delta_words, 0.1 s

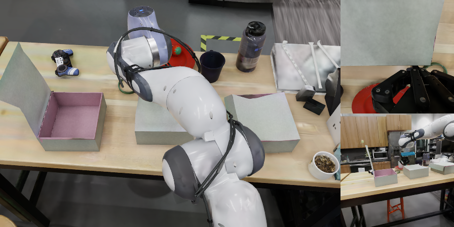R -85 870 742, -1 100 1, -100 -1 2, 0. Camera 941, 0 81 58, 100 0 0

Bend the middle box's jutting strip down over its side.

R left 24 up 12 near 40 tipnear 1 cw 2 tipright 1 open 1
